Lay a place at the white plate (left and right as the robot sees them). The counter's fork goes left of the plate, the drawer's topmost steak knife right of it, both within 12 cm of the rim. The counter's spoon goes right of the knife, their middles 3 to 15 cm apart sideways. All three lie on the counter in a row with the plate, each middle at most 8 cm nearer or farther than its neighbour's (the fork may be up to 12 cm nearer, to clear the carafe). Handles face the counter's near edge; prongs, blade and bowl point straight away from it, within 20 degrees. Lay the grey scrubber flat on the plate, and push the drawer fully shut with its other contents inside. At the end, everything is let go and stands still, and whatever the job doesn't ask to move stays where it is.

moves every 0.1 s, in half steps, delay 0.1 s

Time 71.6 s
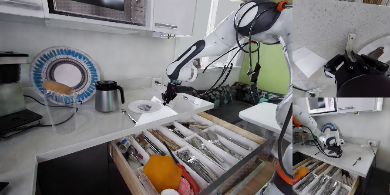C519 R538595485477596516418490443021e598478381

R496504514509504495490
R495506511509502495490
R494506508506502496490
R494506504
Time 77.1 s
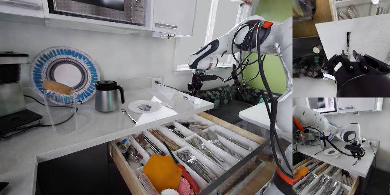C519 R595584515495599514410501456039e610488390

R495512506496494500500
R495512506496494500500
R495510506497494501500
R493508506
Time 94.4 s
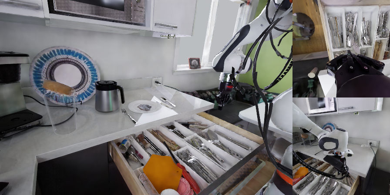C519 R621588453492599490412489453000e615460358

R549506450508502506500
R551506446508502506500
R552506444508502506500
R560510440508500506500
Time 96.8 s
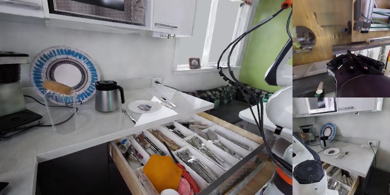C519 R672598404485598489413481454000e624455342

R546546466510500502500
R530554483512500503500
R518556499514500504500
R509558509515500505500
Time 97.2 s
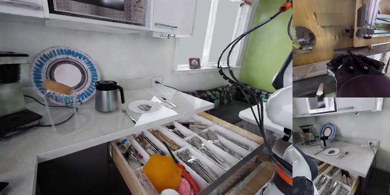C519 R677603398483598491414481453000e627457344

R509554509514502502500
R510548507513502501500e517518536
R510538507511502501500e513514530
R510532507511502501500
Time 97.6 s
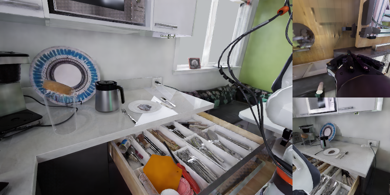C519 R677610398480598495414480453000e630459349

R511528509510502498500
R513526510510502498500
R514528508510502498500
R514522508508502497500
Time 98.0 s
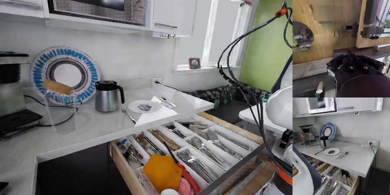C519 R677614398478598497415479452000e632460351

R514518508506500496500
R514512508506502496500
R515508511506502496500
R515508511506502496500
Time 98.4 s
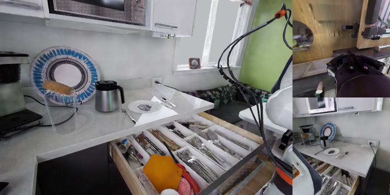C519 R677615398478597497415479452000e632461353

R515508511506502496500
R511508509506502496500
R508506506
R503504503
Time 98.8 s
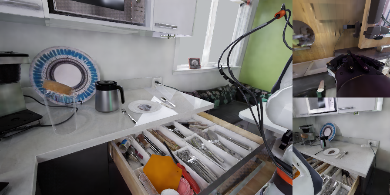C519 R678616399479598500414482452000e633461353

hold
hold
hold
hold
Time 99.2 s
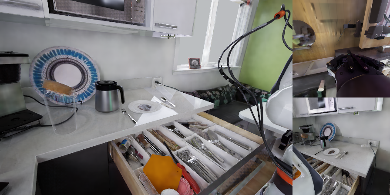C519 R678616400480598500414482452000e633461354

hold
hold
hold
hold
hold
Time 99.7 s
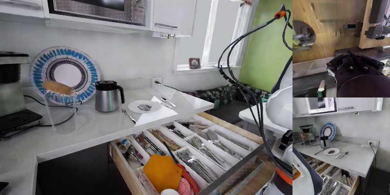C519 R678616399480598501414482452000e633461354

hold
R493498510
R487498518503500503500
R483498527
R479498532505500504500
R478498534505502504500
R476500533505502504500
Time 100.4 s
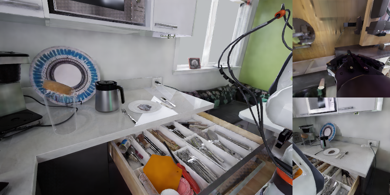C519 R676616403479598503414483452000e633461354

R475502535505502504500
R474504537505500504500
R465506552508502506500
R452508571510502507500
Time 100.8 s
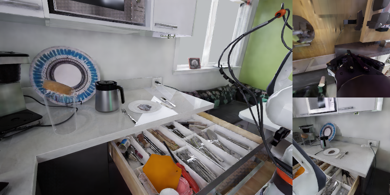C519 R674615407477597506414483453000e632462354

R442510588512502508500
R435512600514502508500
R441512592512502508500
R441516592512502508500
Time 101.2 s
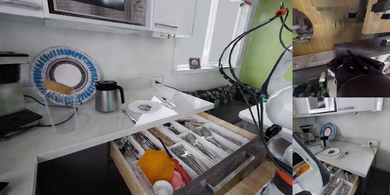C519 R667616416475596512413483453000e632462357

R442520590512502508500
R449520578510502507500
R448524580510502507500
R448528584510502507500
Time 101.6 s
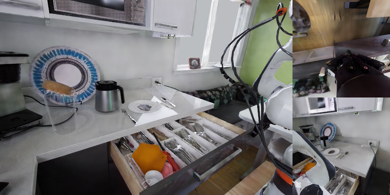C519 R660616428471594519413483453000e632464360

R451528579511502505500
R448530584511502505500
R444532589513502506500
R448532584510502507500
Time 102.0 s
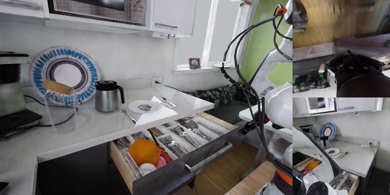C519 R653619438469592525413484454000e632467365

R447534588512502508500
R445536592512502508500
R450534585510502507500
R447536588510502507500
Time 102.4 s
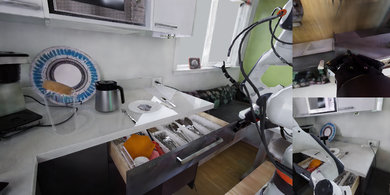C519 R646621448467589531413484454000e634471369

R446536590513502506500
R451536583513502506500
R448536586513502506500
R446538590512502508500
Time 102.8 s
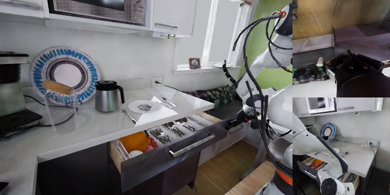C519 R639624459464586537413484454000e635476375

R451536583510502507500
R449538589512504508500
R445538592513504506500
R454536576511502505500
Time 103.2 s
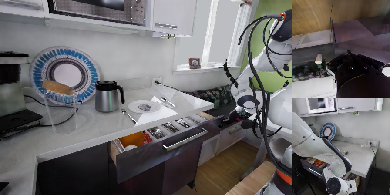C519 R633627469462582542413483454000e636481379

R456532572509502504500
R460530568509502504500
R464528560506502501500
R465528557e481542537
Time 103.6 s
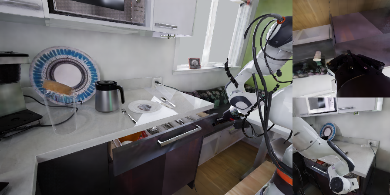C519 R627628478460578547413483454000e638487383

R465526552
R466524550
R464524550
R464524550
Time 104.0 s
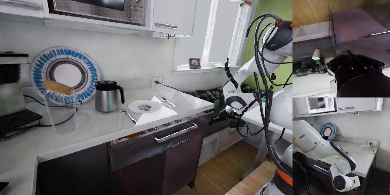C519 R624629485460577549413484454000e637490386

R464524550
R465524548
R466524546
R470524541
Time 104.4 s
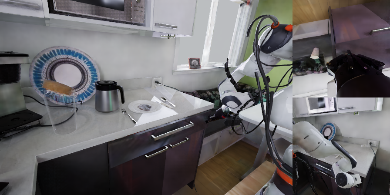C519 R620629490460577550413484454000e634492389

R473524536495500498500
R479524526495498498500
R483524523495498498500
R485524519495498496500
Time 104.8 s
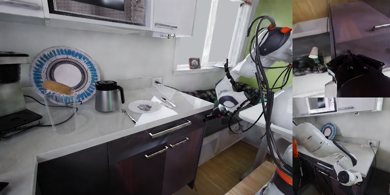C519 R617629495459576550413483454000e633494391

R482522520495498496500
R481522522495498496500
R479522521494498495500
R483522519494500495500
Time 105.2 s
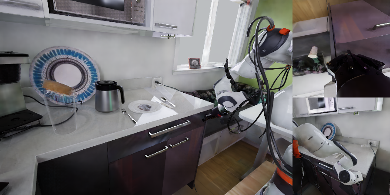C519 R616629496459576550413483454000e632495391

R484522515495500496500
R483520514
R483520514
R483520514
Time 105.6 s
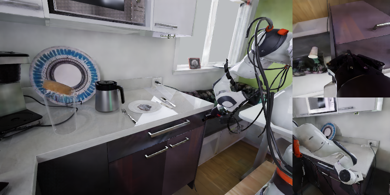C519 R616630497460577550412484455000e631496392

R483520514
R483518514
R483518514
R496502494496498498540
R508486473496498498540
R524464447496498498540
R538446421496498498540
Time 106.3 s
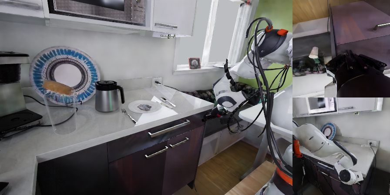C519 R617630497461577550412484455015e631495391

R550432395496498500540
R553424379496496500540
R532440396497494503540
R511460417497494503540
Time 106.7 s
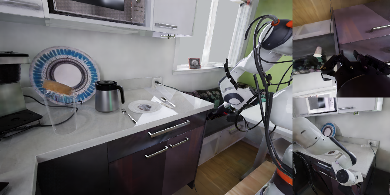C519 R625622490462578550411485456051e633488386

R495480438497494503532
R486494454497494503523
R485498460497496503513
R487498466
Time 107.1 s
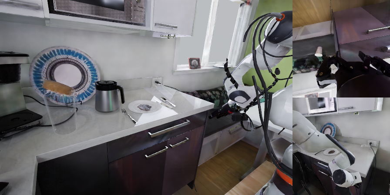C519 R627619485462578550412485456085e634482381

R493496473
R498494481
R501494492
R503496497
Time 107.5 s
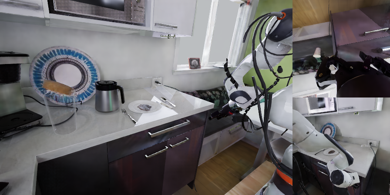C519 R625619481460578548412483455087e633481380

hold
R501502503
R500504504
R500504504
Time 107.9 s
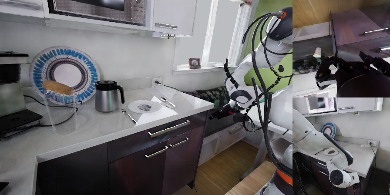C519 R626618480460578548412483455087e633480380

R500504504
R500504504
R500504504
R500504504
R500504504
R500504504
R500504504
R500504504
R500504504
R500504504
R500502504
R502502505
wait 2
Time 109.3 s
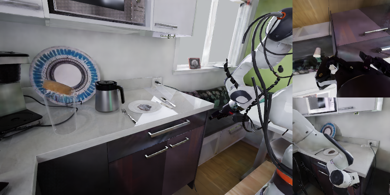C519 R626618481460578548412483455087e633480380

hold
hold
hold
hold
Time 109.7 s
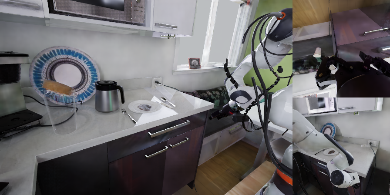C519 R626618481460578548412483455087e633480380

hold
hold
hold
hold
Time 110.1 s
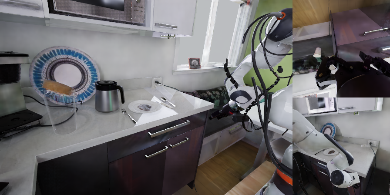C519 R626618481460578548412483455087e633480380

hold
hold
hold
hold
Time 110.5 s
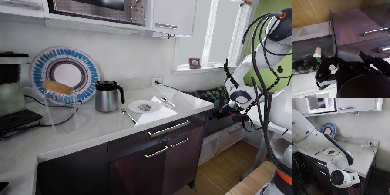C519 R626618481460578548412483455087e633480380

hold
hold
hold
hold
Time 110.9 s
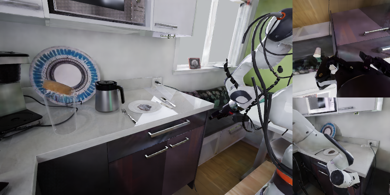C519 R626618481460578548412483455087e633480380

done
